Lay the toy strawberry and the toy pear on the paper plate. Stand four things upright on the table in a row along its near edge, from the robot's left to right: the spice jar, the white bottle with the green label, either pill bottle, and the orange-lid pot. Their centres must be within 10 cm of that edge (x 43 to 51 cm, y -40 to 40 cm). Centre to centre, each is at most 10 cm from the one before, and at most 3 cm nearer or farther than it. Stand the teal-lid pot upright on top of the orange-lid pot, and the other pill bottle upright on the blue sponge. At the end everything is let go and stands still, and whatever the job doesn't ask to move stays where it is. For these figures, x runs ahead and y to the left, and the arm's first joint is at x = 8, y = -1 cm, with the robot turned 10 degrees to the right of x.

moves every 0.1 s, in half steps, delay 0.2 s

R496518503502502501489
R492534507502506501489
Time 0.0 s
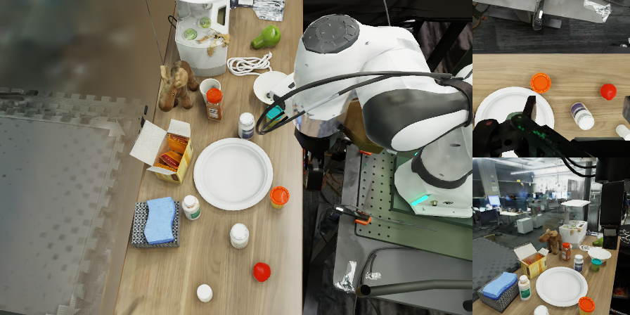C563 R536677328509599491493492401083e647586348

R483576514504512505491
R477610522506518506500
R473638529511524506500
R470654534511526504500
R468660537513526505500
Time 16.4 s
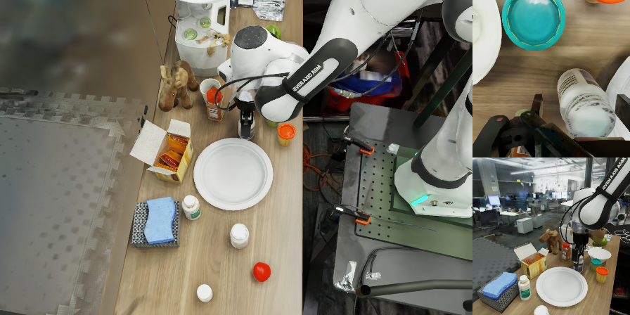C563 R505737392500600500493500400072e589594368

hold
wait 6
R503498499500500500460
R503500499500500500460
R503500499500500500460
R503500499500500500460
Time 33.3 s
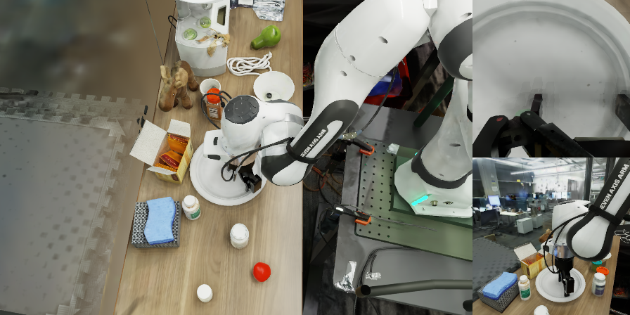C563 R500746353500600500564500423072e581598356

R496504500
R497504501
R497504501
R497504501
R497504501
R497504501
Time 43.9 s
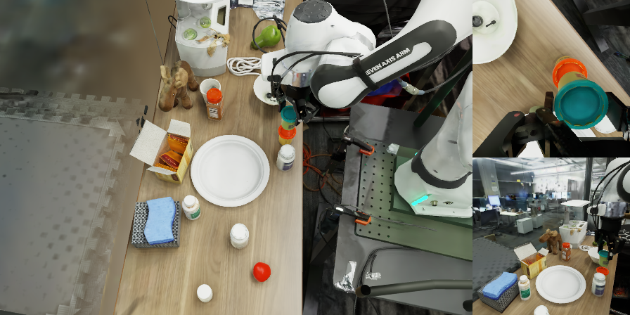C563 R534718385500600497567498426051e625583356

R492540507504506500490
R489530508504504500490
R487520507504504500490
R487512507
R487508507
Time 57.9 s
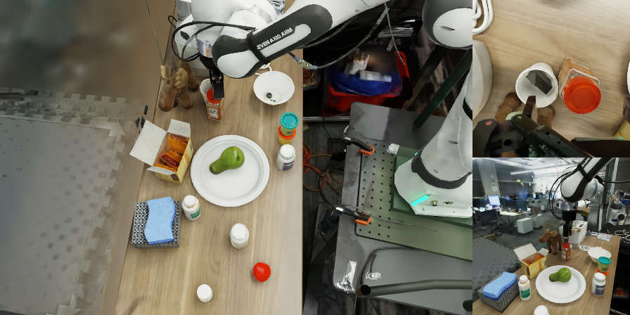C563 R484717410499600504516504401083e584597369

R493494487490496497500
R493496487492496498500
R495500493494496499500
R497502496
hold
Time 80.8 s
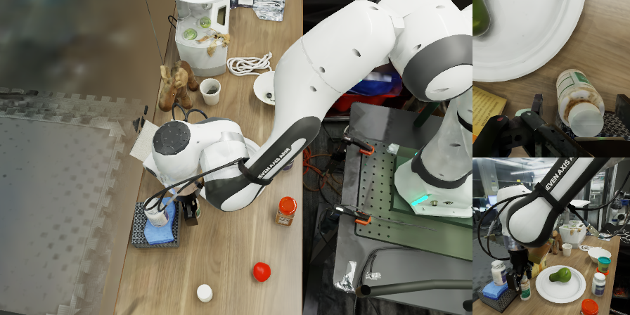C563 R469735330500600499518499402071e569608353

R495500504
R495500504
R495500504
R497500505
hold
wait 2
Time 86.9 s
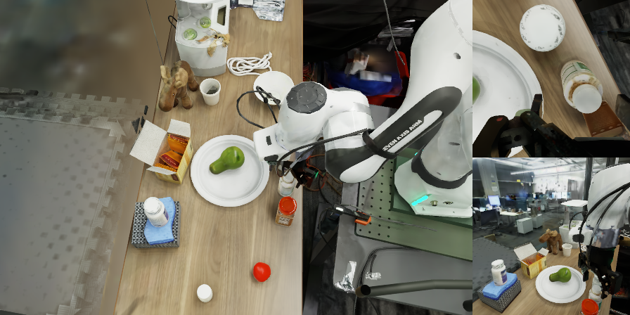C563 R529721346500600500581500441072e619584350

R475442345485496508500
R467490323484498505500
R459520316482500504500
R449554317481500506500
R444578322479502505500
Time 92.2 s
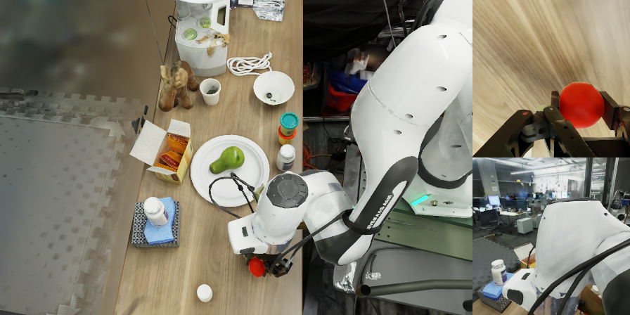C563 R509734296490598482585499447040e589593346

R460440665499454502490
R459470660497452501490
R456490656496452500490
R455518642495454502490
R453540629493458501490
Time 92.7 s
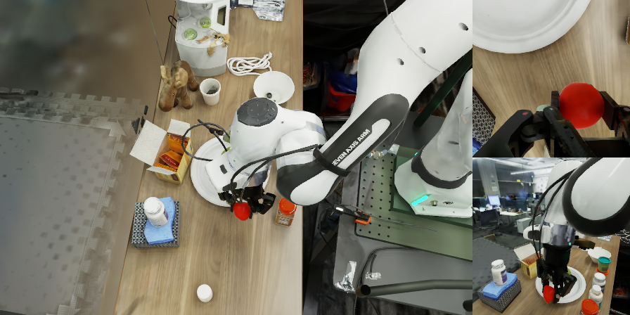C563 R500723329495598482596500471040e596590355

R462572591493466501490
R470594559496474500490
R480598523496482500490
R480592503496488503490
R481570494497492505490
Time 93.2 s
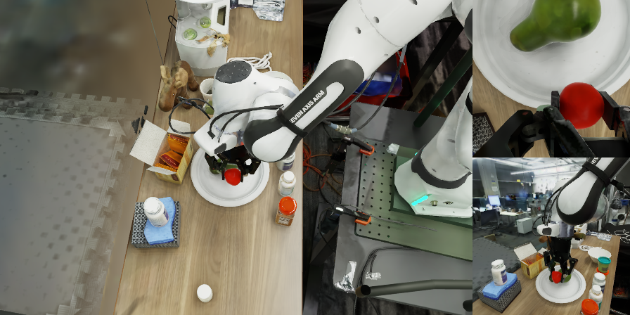C563 R496734348500598480599497489040e587595363

R482552495499496506490
R483530498499496506490
R485514499501496507490
R485504499500496509490
R487500500500496509490
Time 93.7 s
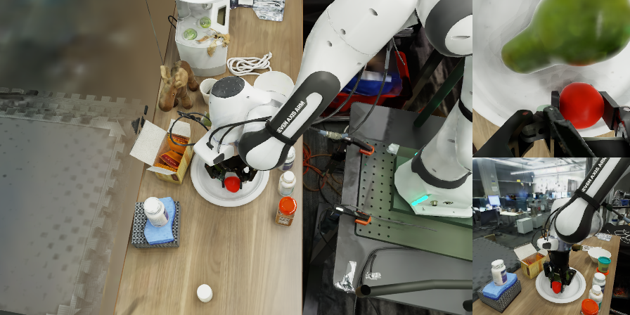C563 R495744348502598479599496490040e580600366

R487498500501498507490
R489500499499498506490
R492500498499498506490
R496502498
hold
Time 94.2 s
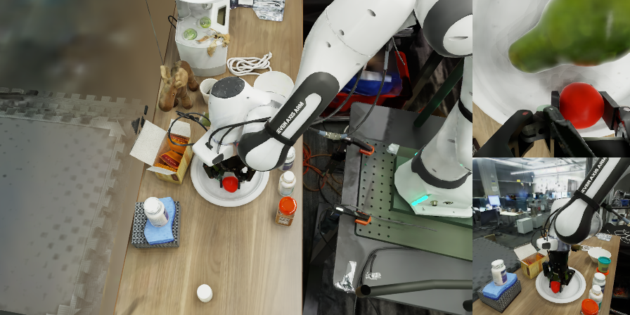C563 R494744348499598479600499491040e579600366

R504502497
R505500496
R504498497
R504498497
R504498497
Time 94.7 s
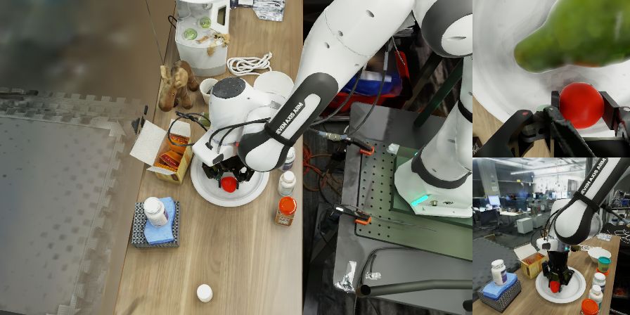C563 R493744348498598479600500492040e579601366

R503498499
R503496499
R503496499
R503496499
R502496501
R502496501
R501496503
R501496503
R501496503
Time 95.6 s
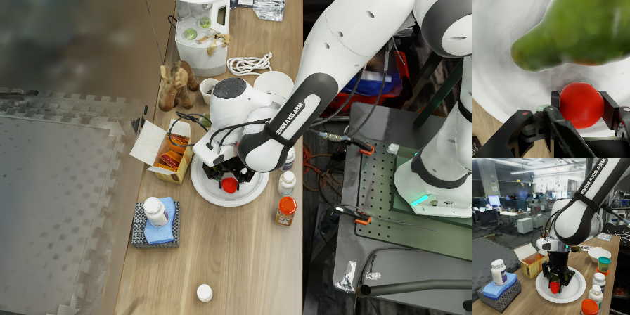C563 R493744347498598478600500492040e579600366

hold
hold
hold
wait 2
R501500498501500498532
R501498498501500498532
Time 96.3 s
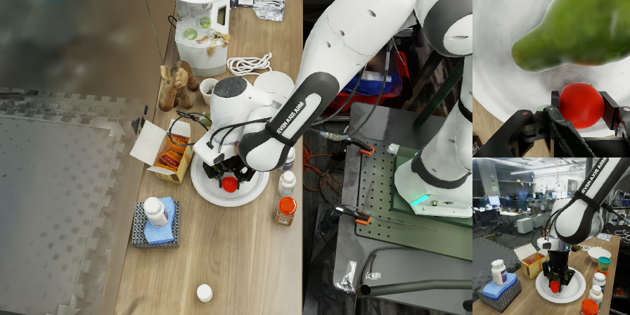C563 R494744348498598478600500491040e579600366

R501498498501500498532
R500496500501500498523
R502478501501500498515
R503458499501500498505
R507424499
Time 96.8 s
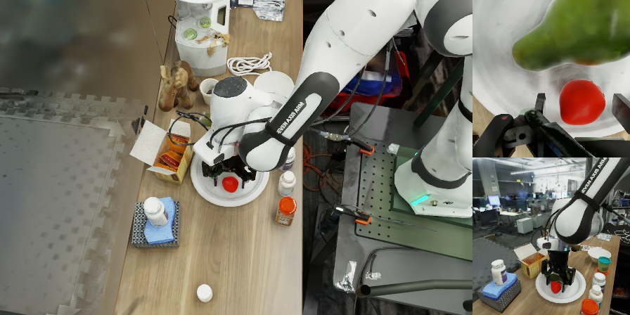C563 R493743348498598479600501491072e581599366

R513396500
R542368507
R568352514
R588350518
R596354520
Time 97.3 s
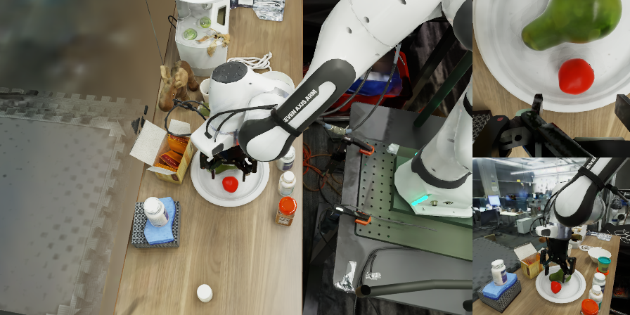C563 R495726348498598478600500491071e591593362

R581382514
R562410511
R540448506
R522478505
R510494503
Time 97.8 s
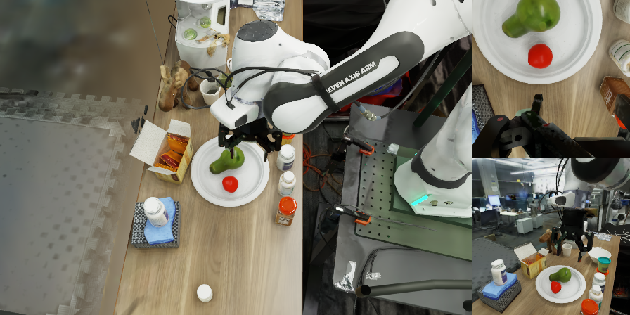C563 R507705350498598480600501491071e612585353

R504502502
hold
hold
hold
hold
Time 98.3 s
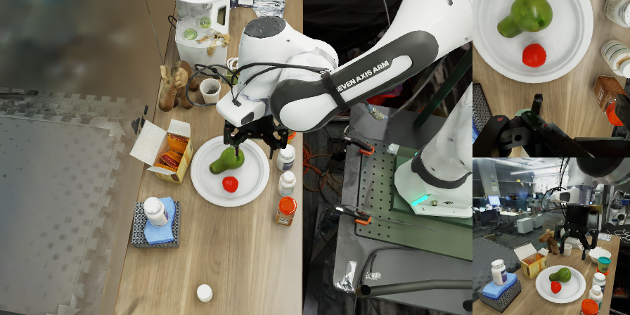C563 R509704350498598480600500491071e615584351

R496498500
R496498500
R494498499
R493498501
R496498500
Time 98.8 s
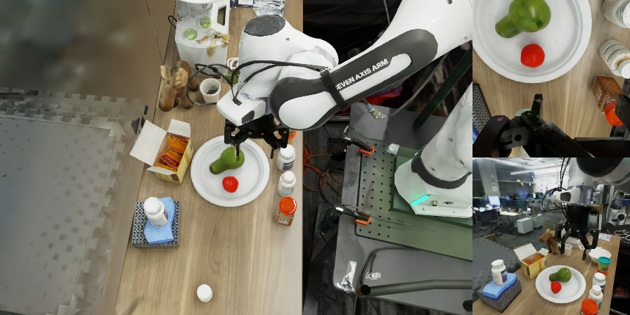C563 R509704350498598479600500491071e615584352

R496500500
hold
hold
hold
hold
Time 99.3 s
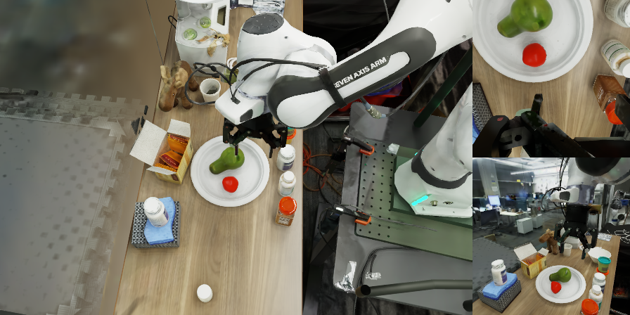C563 R508704350499598479600500491071e614584352

hold
hold
hold
hold
hold
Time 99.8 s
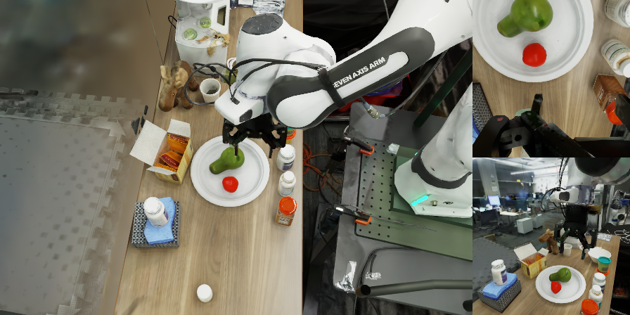C563 R508704350499598479600500491071e614584352

hold
hold
hold
hold
hold
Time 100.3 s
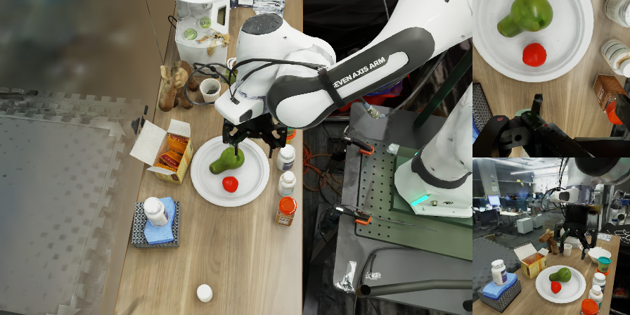C563 R508704350499598479600500491071e614584352

hold
hold
hold
hold
hold
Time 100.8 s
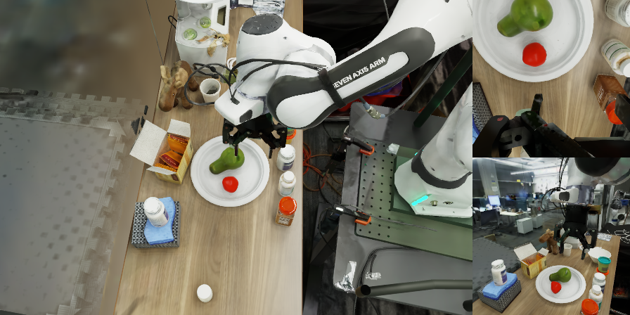C563 R508704350499598479600500492071e614584352

done
